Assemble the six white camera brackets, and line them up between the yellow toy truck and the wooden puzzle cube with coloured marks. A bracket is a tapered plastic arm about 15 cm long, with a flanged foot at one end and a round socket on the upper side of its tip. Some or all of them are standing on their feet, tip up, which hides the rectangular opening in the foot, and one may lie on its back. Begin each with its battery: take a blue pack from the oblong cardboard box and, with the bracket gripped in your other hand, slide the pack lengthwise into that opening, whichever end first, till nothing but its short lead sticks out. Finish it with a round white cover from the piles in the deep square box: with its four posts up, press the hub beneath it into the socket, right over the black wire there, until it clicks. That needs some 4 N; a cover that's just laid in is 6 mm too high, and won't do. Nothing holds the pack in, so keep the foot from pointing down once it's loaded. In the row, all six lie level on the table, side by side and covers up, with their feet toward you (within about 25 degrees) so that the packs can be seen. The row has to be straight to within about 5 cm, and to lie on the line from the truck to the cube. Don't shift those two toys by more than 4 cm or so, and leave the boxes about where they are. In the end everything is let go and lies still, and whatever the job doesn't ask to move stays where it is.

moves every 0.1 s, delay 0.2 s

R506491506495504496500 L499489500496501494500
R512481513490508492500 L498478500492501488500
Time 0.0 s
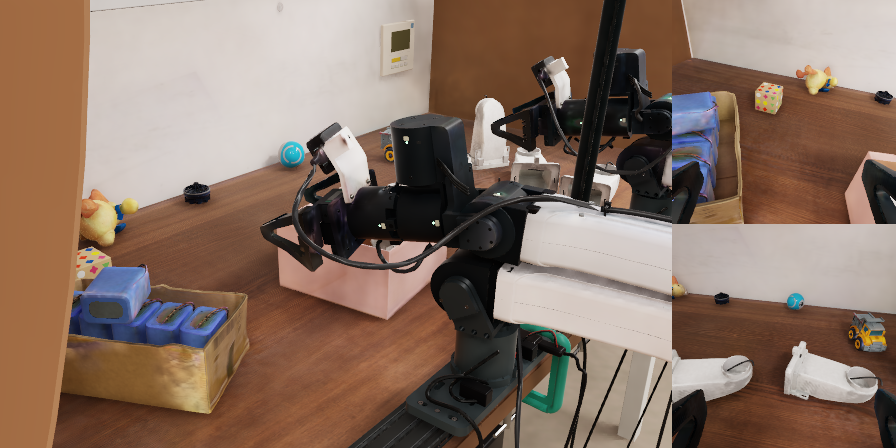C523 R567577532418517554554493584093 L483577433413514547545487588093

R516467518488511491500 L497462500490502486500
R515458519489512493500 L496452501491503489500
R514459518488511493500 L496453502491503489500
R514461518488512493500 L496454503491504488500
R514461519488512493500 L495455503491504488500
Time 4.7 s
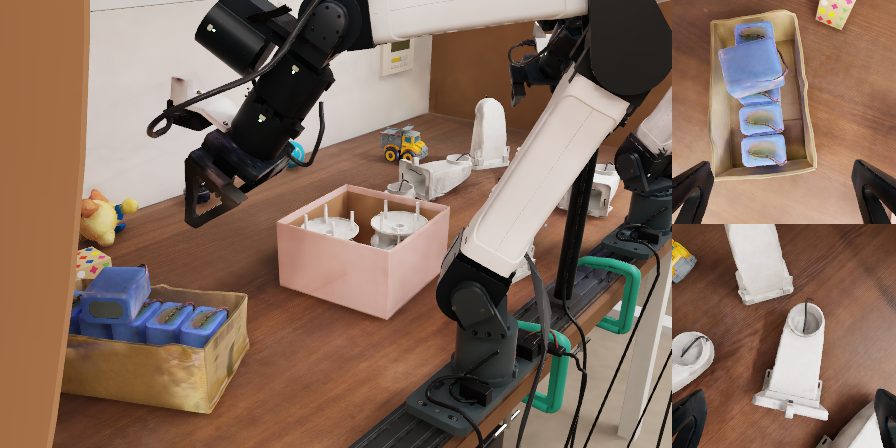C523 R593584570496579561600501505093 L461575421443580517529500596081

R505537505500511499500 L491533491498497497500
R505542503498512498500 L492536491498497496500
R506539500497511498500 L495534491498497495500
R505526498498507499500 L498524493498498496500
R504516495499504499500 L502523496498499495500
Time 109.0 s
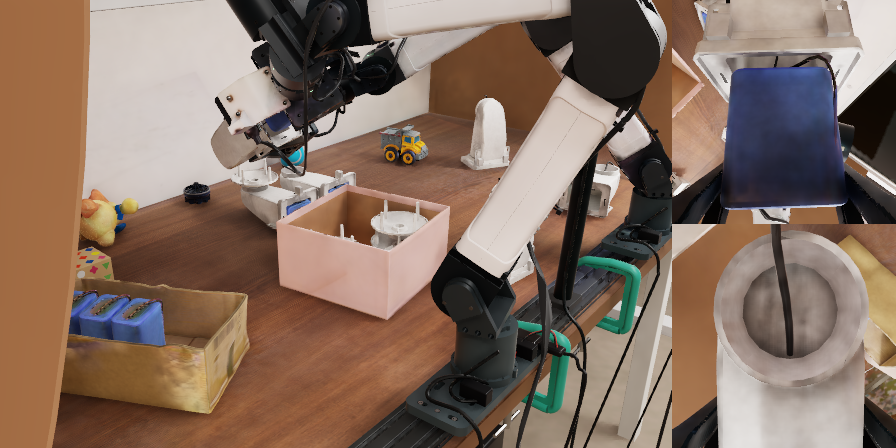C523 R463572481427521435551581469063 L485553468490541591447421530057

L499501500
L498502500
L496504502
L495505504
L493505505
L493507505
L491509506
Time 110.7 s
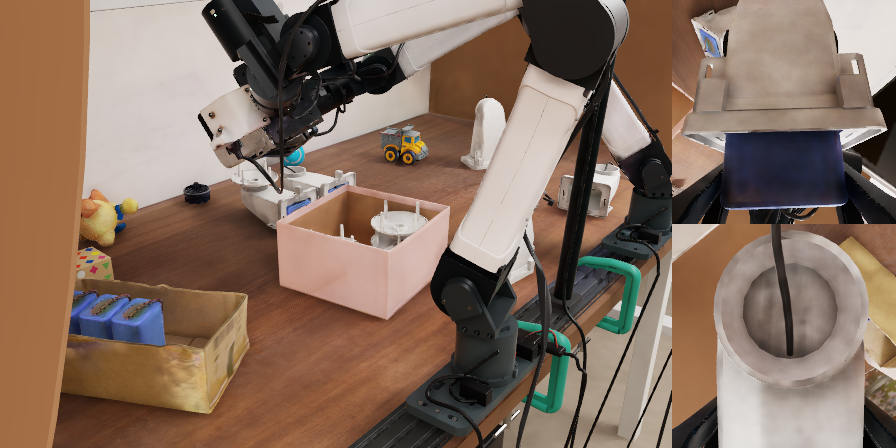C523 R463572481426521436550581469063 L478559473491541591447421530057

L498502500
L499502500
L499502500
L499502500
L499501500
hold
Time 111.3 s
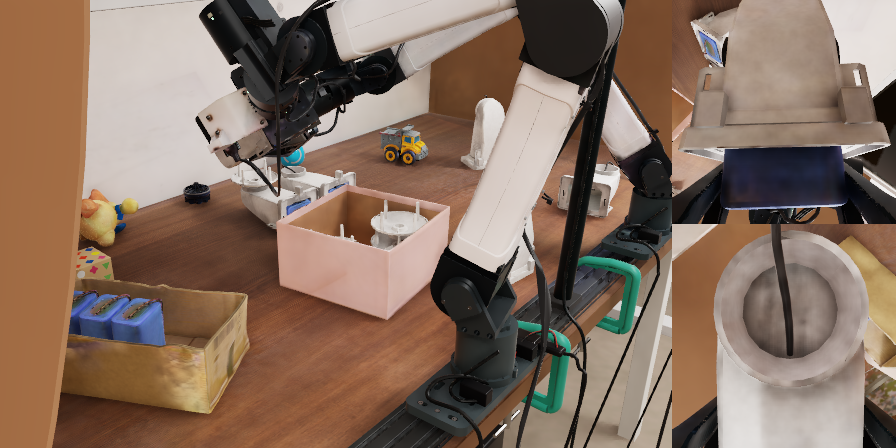C523 R463572481427521436550581469063 L477560474491541591447421530057

hold
L499501500500499500514
L499501500500499500514
L499501500500499500512
hold
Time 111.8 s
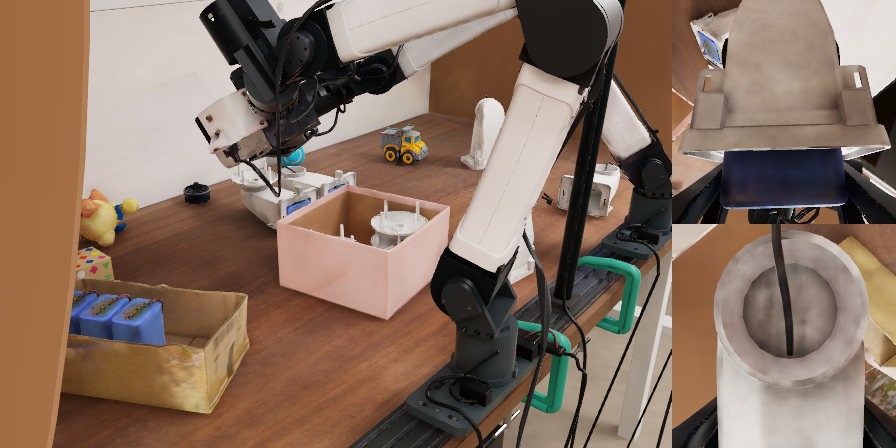C523 R463572481427521436551581469063 L477560474490540591448420530069

L500502499
hold
L507494494
L514487488
L520479483
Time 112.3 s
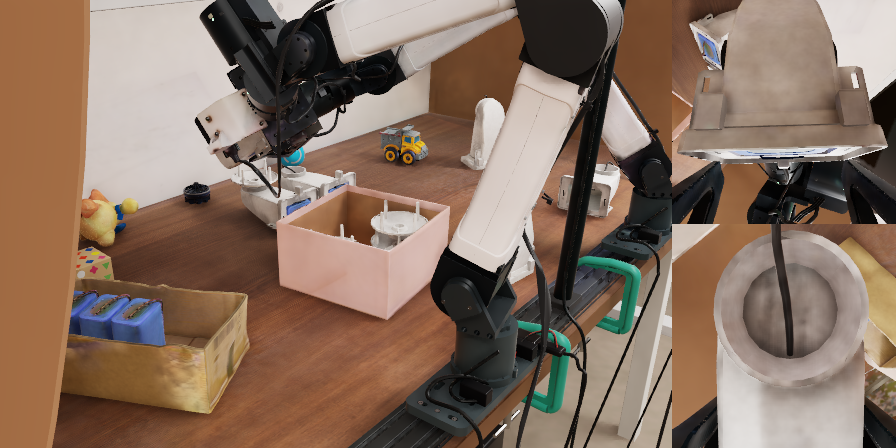C523 R463572481426522436551581469063 L477560474490541591447421530069

L521473482
L512479487502501503500
L504484493503501504500
L500487497503501504500
L501487497503501504500
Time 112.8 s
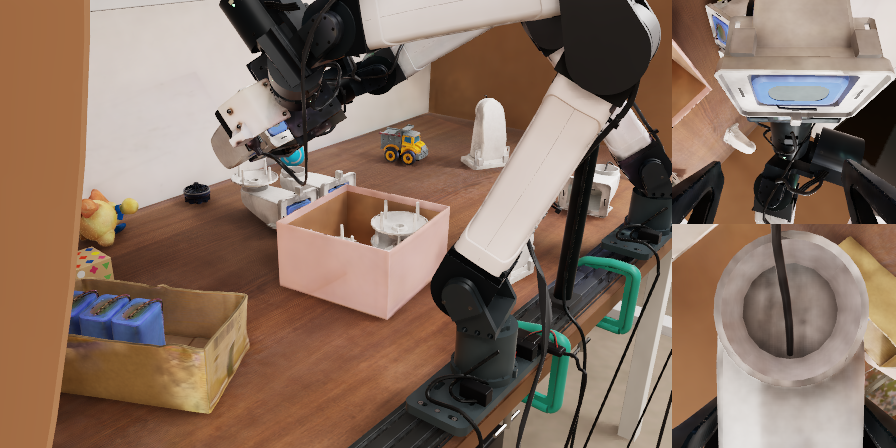C523 R463572481427522436551581469063 L484557469491543590444423531069

L501487497503501503500
L501487497503501503500
L501489498502502503500
L500491500501502503500
L500493500
L499496500
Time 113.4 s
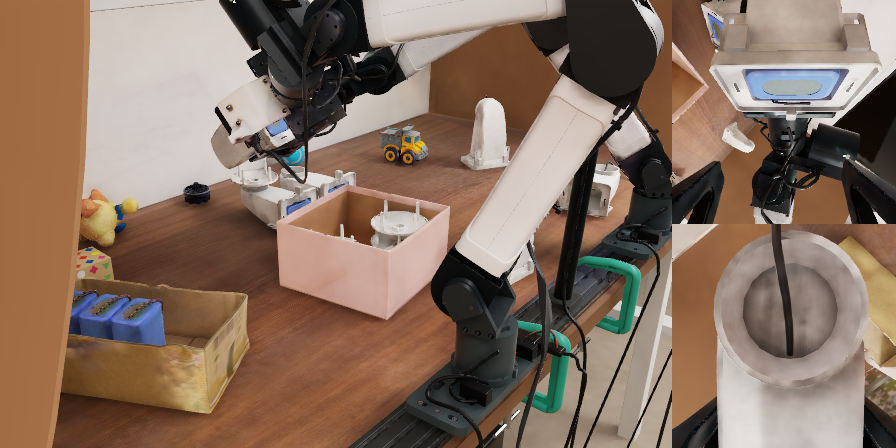C523 R463572481427522436551581469063 L484554468491541591446421530069

hold
hold
hold
hold
hold
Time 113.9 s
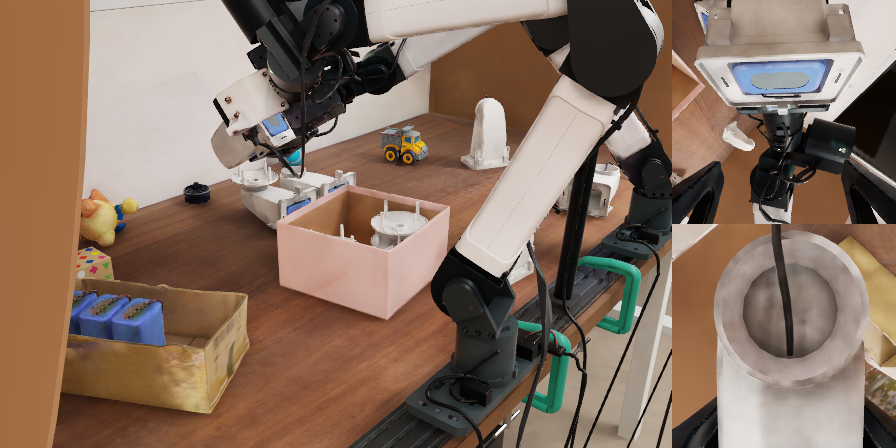C523 R463572481427522436551581469063 L484553468491540591448420530069

R506496513507498498490
R513493526513496496490
R511484527514495501490
R509468535518494509490 L492507493495501503500
R513466536520492508490 L485514485489503507500
R511470527518492509490 L483514487490504509500
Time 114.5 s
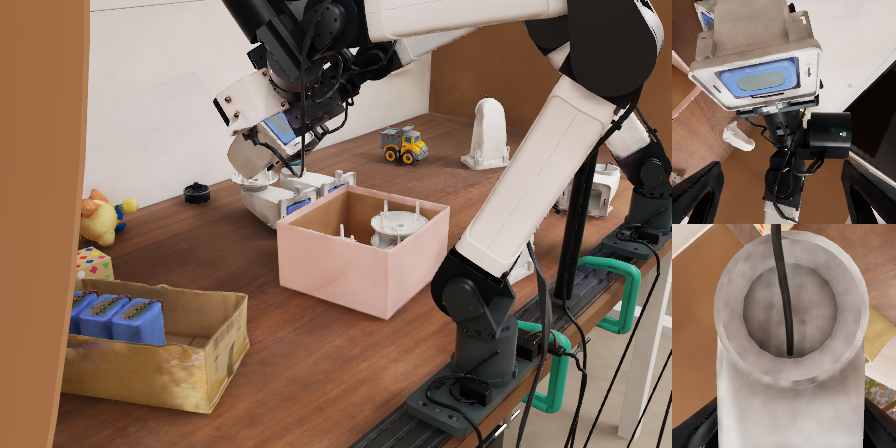C523 R469577489433539436564574478063 L484553467491542590447421531069

R510474530519491510490 L480515486488506514500
R514482533521490506490 L479517483486506515500
R510486529518491506490 L480516486487505514500
R506495535520491506490 L478519484486506516500
R510511537521492500490 L477521481483506515500
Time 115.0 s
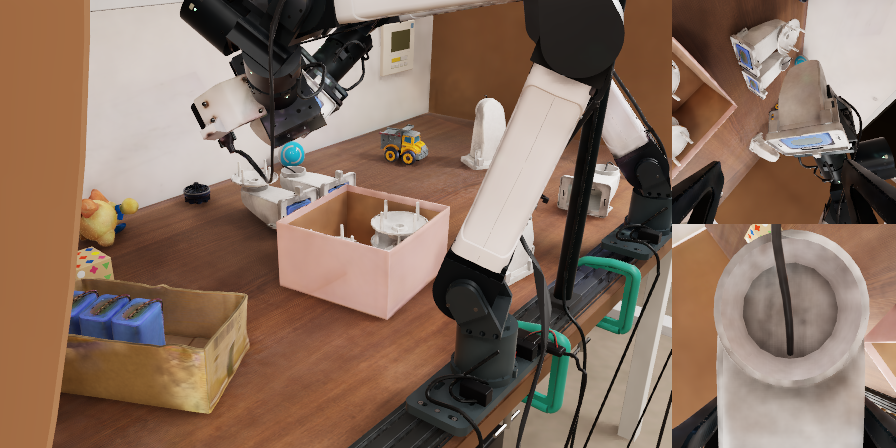C523 R477567501439551440565576499063 L478558460492554584455423546069

R507520531518493499490 L479519483485505513500
R506523536520493499490 L477521482484506514500
R511524538521492498490 L476523479482506514500
R507522532518493499490 L479521481485505512500
R509523536519493499490 L479522480483505512505
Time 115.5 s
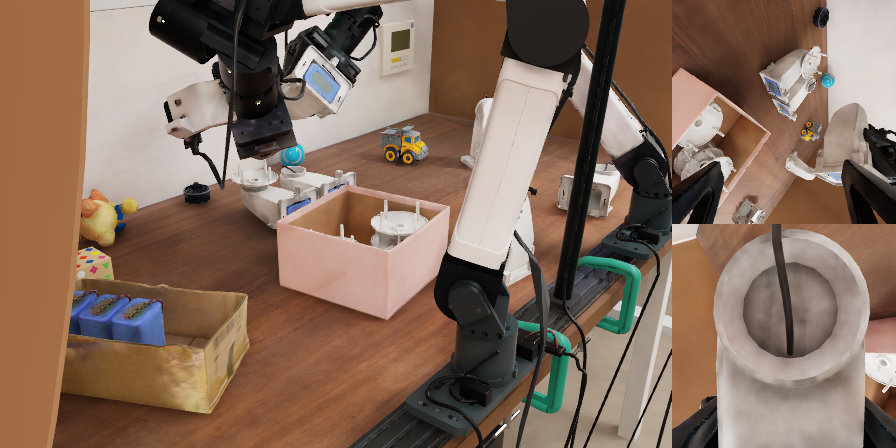C523 R483566513445565448567572519063 L470563454488566574470426561069

R512525538520493497490 L478523478482505513505
R510525532517494497490 L481521481484504511500
R511527536518494496490 L480523478483504510500
R515529538519493493490 L478523477481505511500
R513527533517494493490 L480521479483504509500
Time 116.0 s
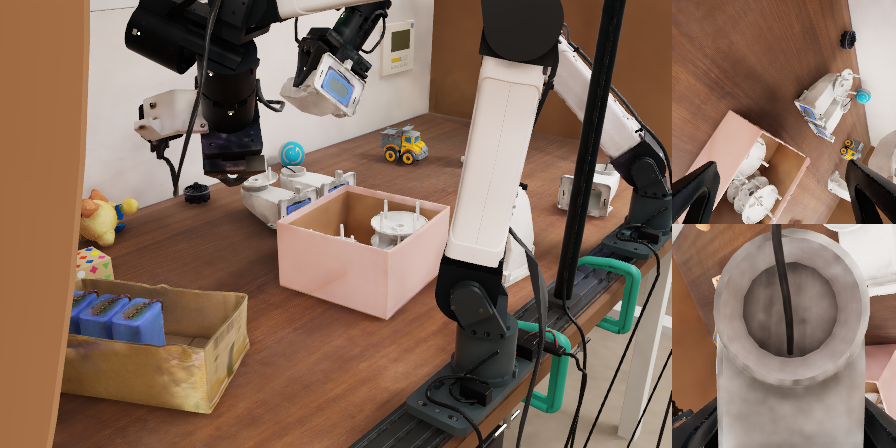C523 R488568525448576461566565538063 L463568448482575563484434574074

R513529537518494493490 L480522478482504510500
R516531539519494492490 L477522476481504511500
R515530535516494492490 L478520478483504510500
R518534537517494490490 L478521477483504510500
R521537538517494488490 L476522476482504511500
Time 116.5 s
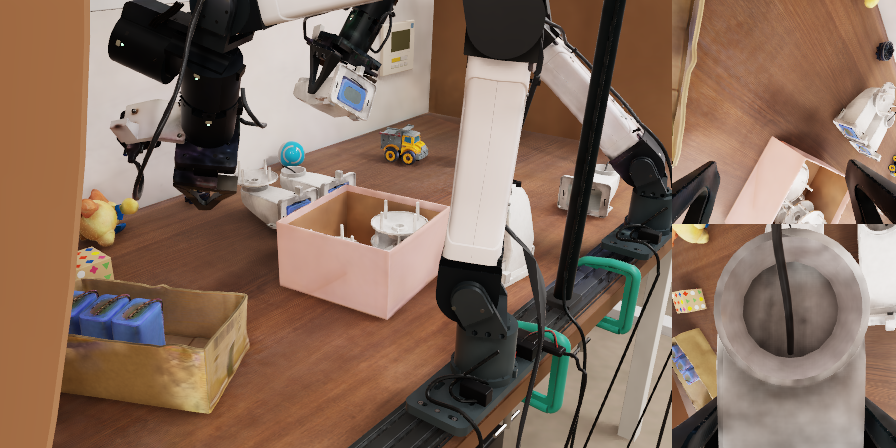C523 R493572538453585476566552554063 L456574441476583550496448585074

R520536533516494488490 L479521478483503509500
R520533536516494488490 L481524476482503508505
R522533538517494487490 L480526474481504508505
R521531536515494487490 L483526475482503507500
R523537537516494487490 L485529475481503506500
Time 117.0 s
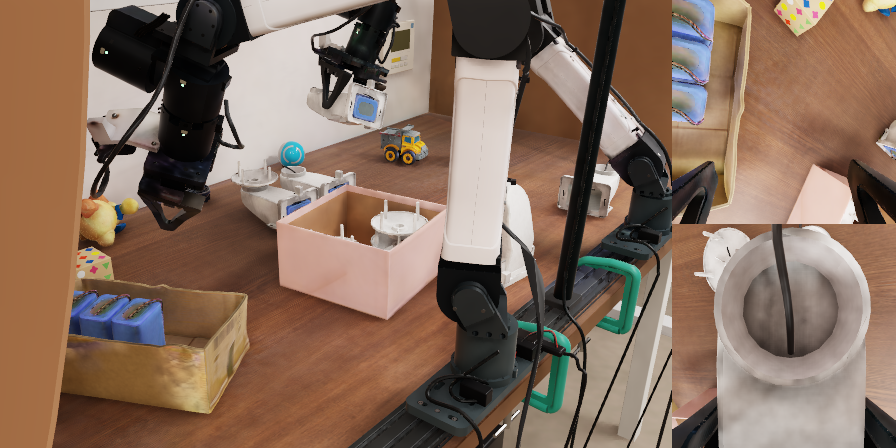C523 R499579550463592490567534566063 L447577435465586538508463592078

R523540537516494487490 L486531475481503506500
R526541534516494486490 L487531474481503505500
R523533534516495488490 L488534473481503504500
R519529535516495491490 L488535472480503505500
R516522530514496492490 L491533475482502503500
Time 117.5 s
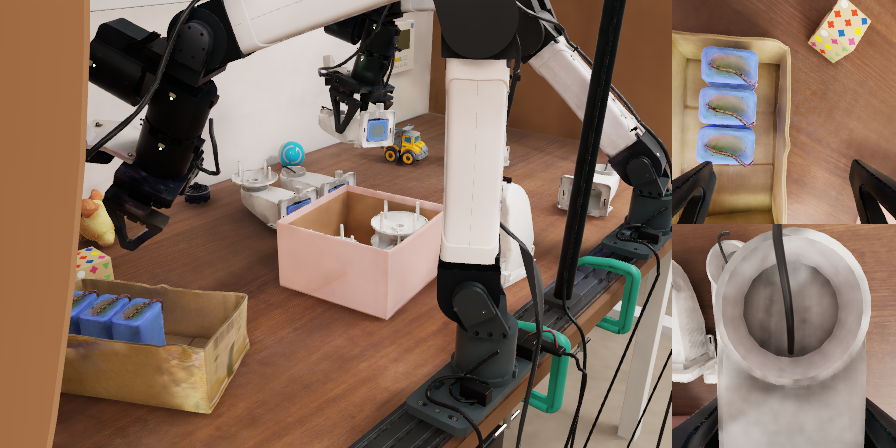C523 R505594562473596504566515574063 L439581429455585525518481597078

R511524523510497493490 L498540479485502497500
R504525518506497494490 L501543483487501494500
R500530514504498494490 L503544486489500492500
R502532510502499493490 L504536489492500493500
R500534509502499494490 L504525491494499496500
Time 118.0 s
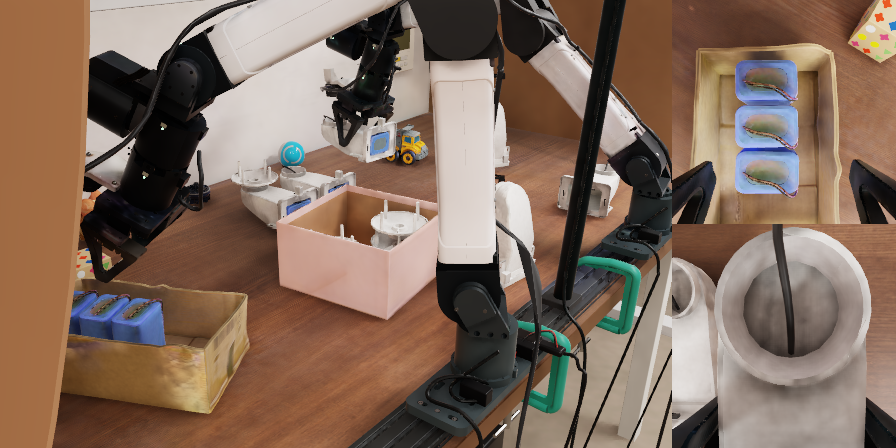C523 R505599570474596514563506577063 L435591424454588515522495597078

R500530507502499494490 L505517492495499497500
R500528505502499495490 L506516493495498497500
R501529504501500494490 L506516493496498497500
R501528503501500494490 L506516493496498497500
R503528503501500494490 L506516494496498497500
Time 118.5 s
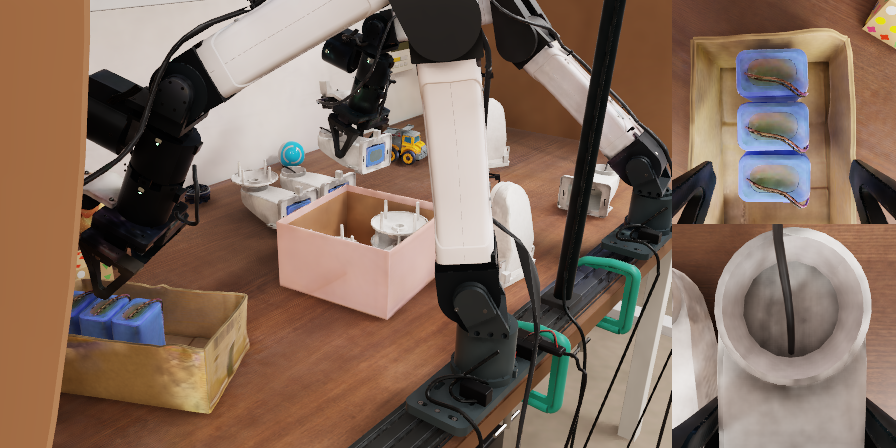C523 R503605571474595514563506577063 L434593423455588513523497597078

R501526503501500494490 L505513495497499497500
R501525502501500494490 L503508497
R502525501501500494490 L501504499
R503522501501500494490
R502518501501500495490
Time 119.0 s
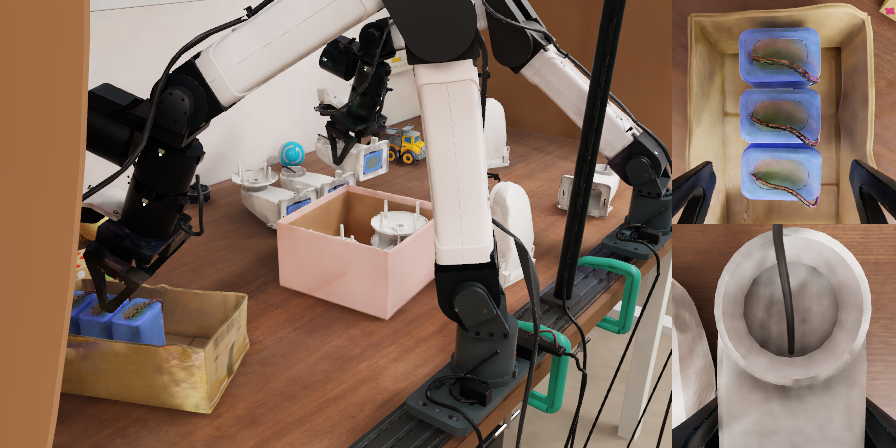C523 R502609572475596514563505577063 L436597422457590510521499598078

R502518501501500495490
R502518501501500495490
R502517501502500495490
R503514500501500496490
R502508500
R501502500
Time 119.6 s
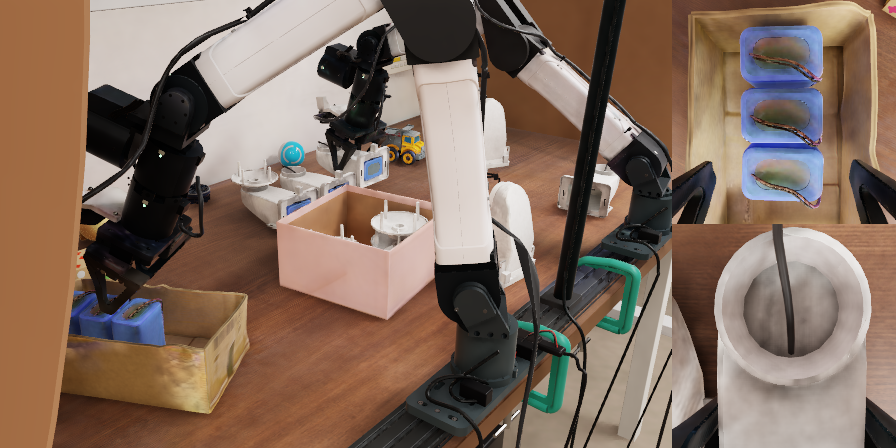C523 R503613572478597514564503577063 L436597422457590510521500598078

hold
hold
hold
hold
R500506499 L501502500500502500500
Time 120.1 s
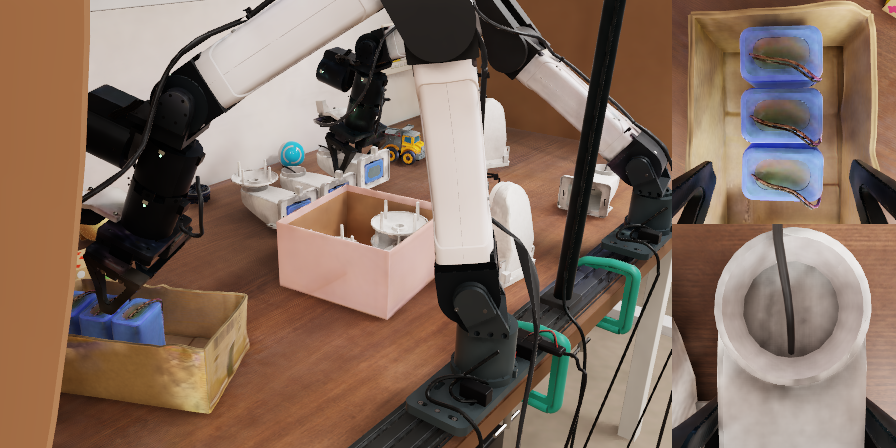C523 R503613572479597515564502577063 L436597422457590510521500598078

R500511499 L502505499500504500500
R502515498 L503509499499503498500
R506519496498500497490 L503511499500502497500
R507518496498500497490 L502510500500501497500
R506514496498500497490 L502509500
R505510496499500497490 L502508500501501498500
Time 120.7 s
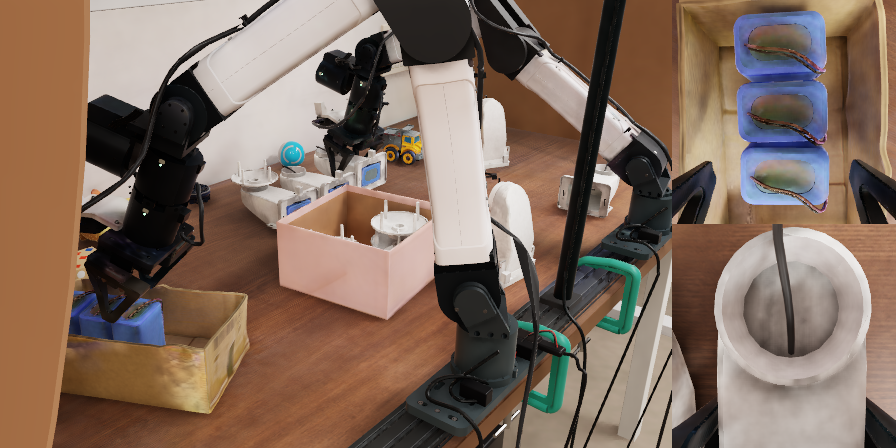C523 R501616573477596516564502577063 L437601421460591509524501597078

R505509497 L502508500500500497500
R505508497 L502509500501500497500
R505508497 L501507500
R505508497 L501503500
R505508497
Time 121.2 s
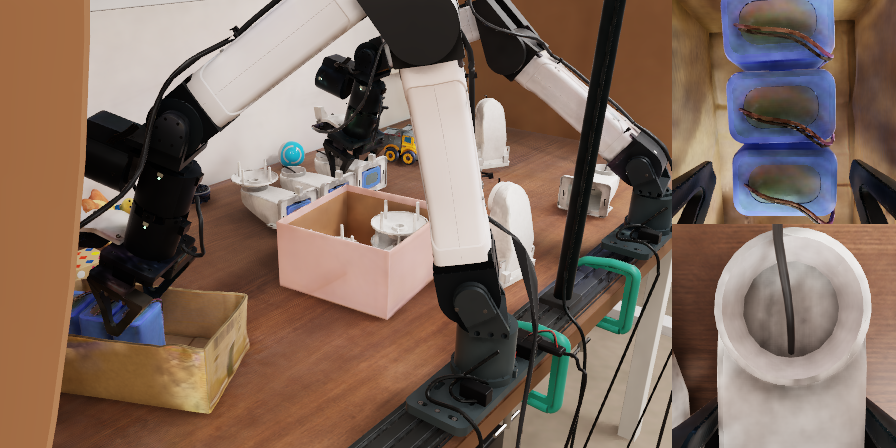C523 R501617573478596517564501577063 L437605421462592509524501597079

R505508497
R505506498
R503504498
R502502499
R502502499
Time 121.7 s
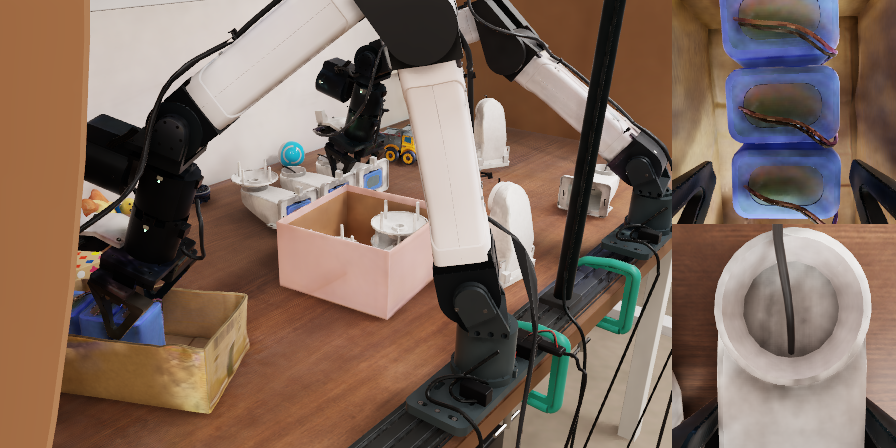C523 R502618572479597516564501577063 L437605421463592509524501597079

R502502499
R502502499
R502501499
R502502499
R501501499
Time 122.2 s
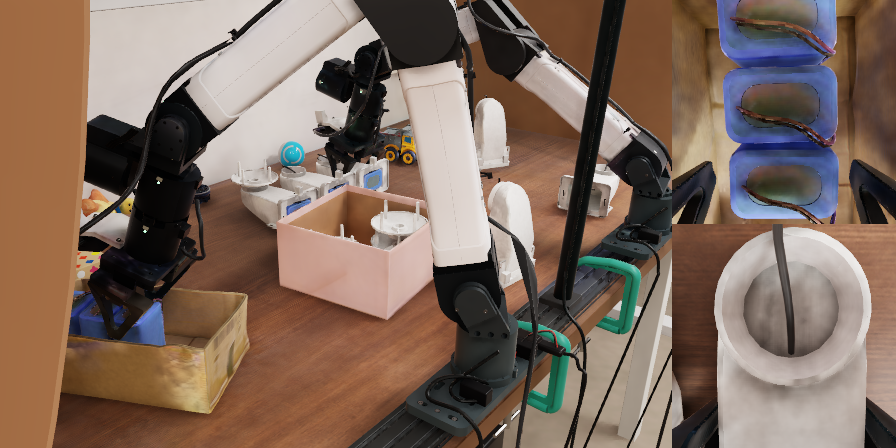C523 R502618572479597516564501577063 L438605421463592510524499597079

R501501500
R501501500
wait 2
R501501500499500500520 L500502500499500499500
R501501500499500500520 L501505500499500498500
R501486500499500500516 L501505500499500498487
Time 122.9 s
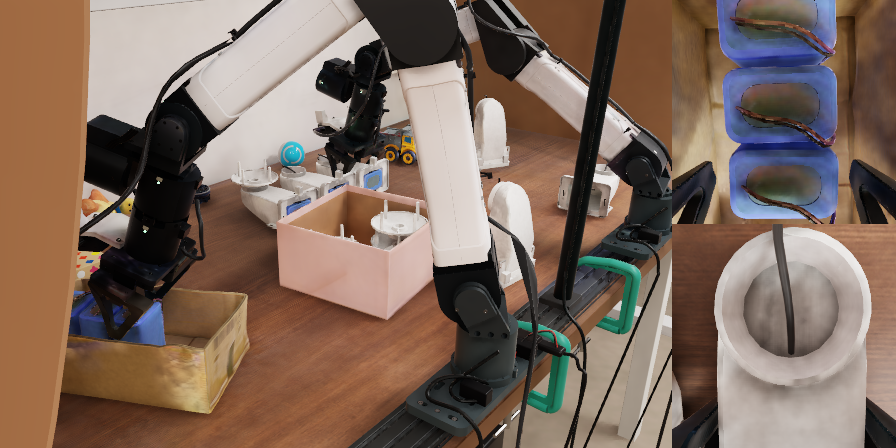C523 R502618572479596516564501577065 L438605421463592510524499597079

R500470500 L501504500499500498487
R494463504501500503500 L500502500499500499494
R488453507503500506500 L500501500499500499460
R489448506503500506500 L500501500499500499460
R490448506503500506500 L500501500499500499460
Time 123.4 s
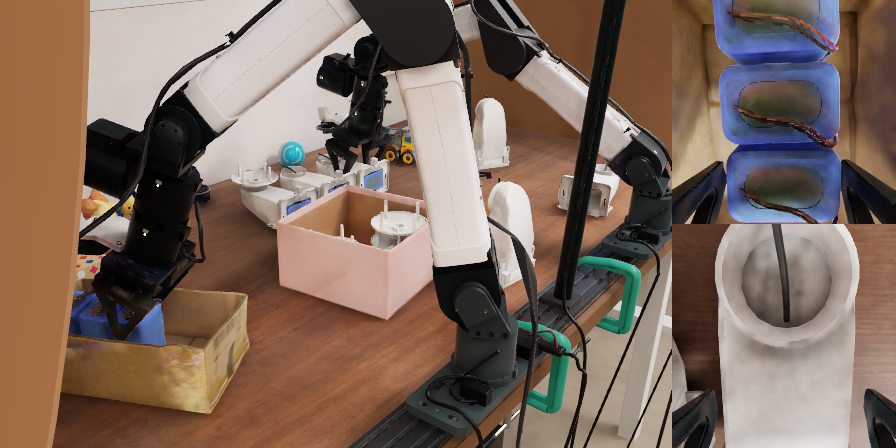C523 R505613571484598513564500577081 L438606421464593510525499597056

R501456512503502506500 L500501500499500499460
R515466517502504504500 L500501500499500499460
R527468519500506503500
R535460524501508504500 L498494500500500502490
R535453525502508505500 L497487501500500504490
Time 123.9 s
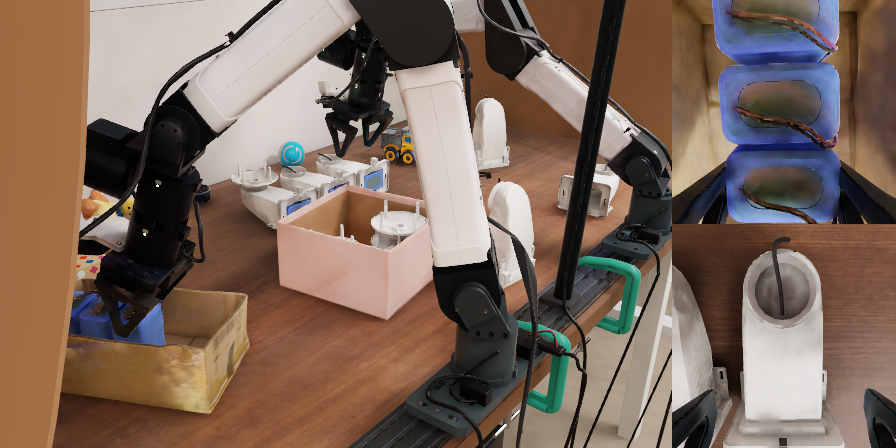C523 R508604572485598512565500576081 L438606421464593510525499597057

R534453522502507505500 L496480501501500506490
R533459520502507505505 L496473501501500506490
R535464520501507504505 L496465501501500507490
R537465520501507504500 L494458501501500509490
R537465521501506504500 L489450502502500511490
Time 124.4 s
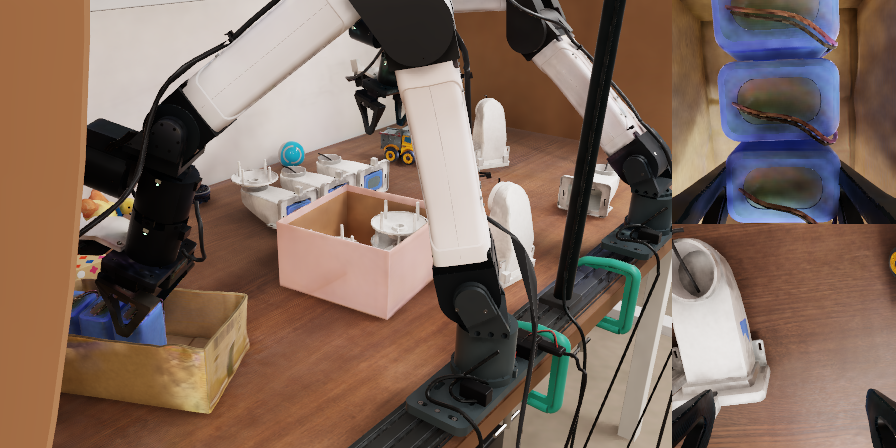C523 R524594581487598514574500567086 L440606421467594509525499597057

R537465520501506504500 L486444502502500513490
R536466519501506504500 L487443502502500513490
R537468519502506504500 L488445502502500511490
R537469519502505504500 L489446502502500510490
R538469519502505504500 L489446502502500511490
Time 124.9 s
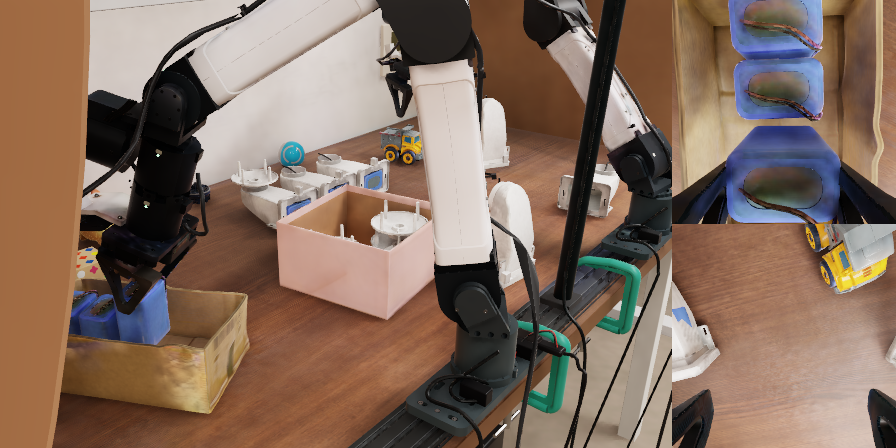C523 R541588589491599513582500558086 L440596421466594509525499597057

R538471519502506504506 L496446509502503511490
R537471520502506504506 L503446516501506511490
R537471520503506504500 L507446521501509511490
R536470522504506505500 L511447529502512511490
R535470523505506505500 L515448531502513511490
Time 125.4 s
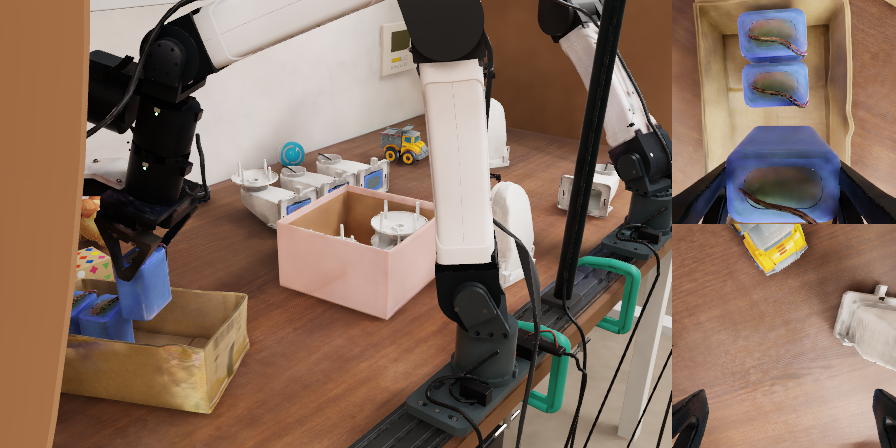C523 R558585596495599510588500548091 L442586423467594510528499596057

R535469523505506505500 L518450533502514510490
R522472517505503505500 L510457524503510510490
R522478518505503505500 L510460525503510510490
R527484519504503504500 L516461528503512509490
R534487521503505503500 L523459535503515509490
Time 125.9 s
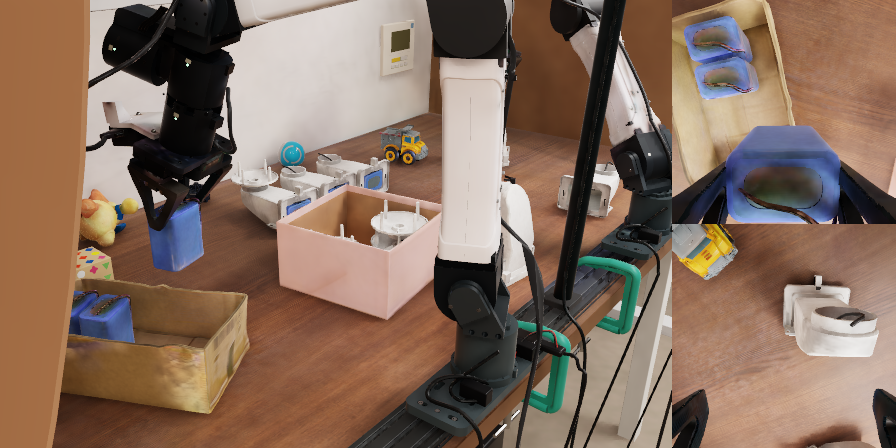C523 R573581602496599511592500539091 L449578433468594514542500591057

R526488518503504503500 L514461526504511510490
R512492512502501503500 L513463525505510510490
R501495506501499502500 L518465528504511508490
R496495504502498502500 L525465535504514508490
R496494505502498503500 L516466526505511509490
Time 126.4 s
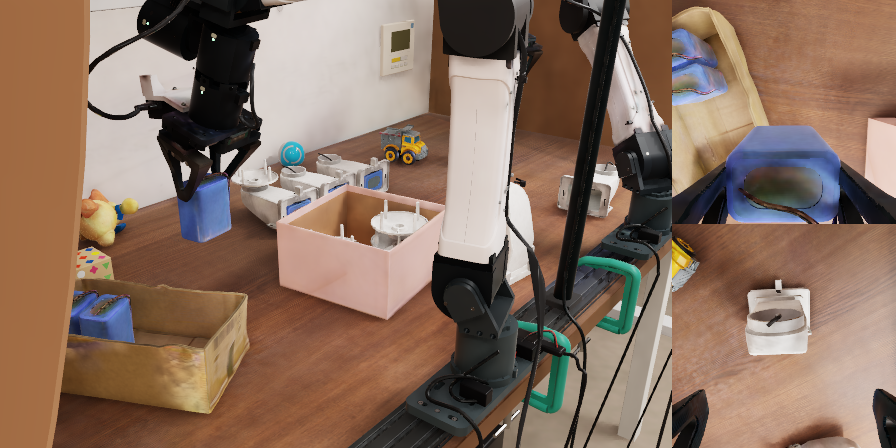C523 R583579606496599511594500533091 L458574444472594518556500583057

R497494504502498503500 L516466525505510509490
R497494504502499502500 L520468528505512508490
R498497502 L526468534505514507490
R499498501 L518469524505510507490
L518470524506510507490
